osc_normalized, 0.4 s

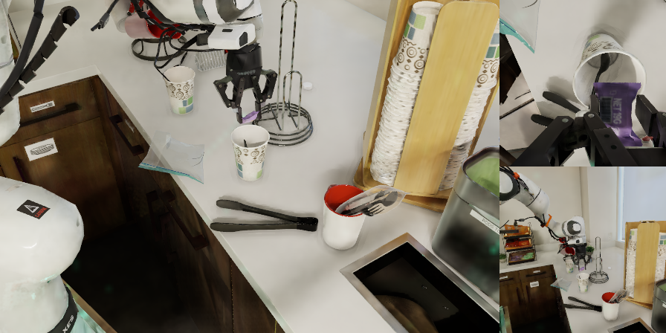R 566 71 167, -10 -18 -98, 88 -48 0, 41. Camera -74 -494 768, 56 50 -66, 66 -75 0

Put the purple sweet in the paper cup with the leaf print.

[-0.010, -0.009, -0.094, -0.037, 0.021, -0.003, 0.97]
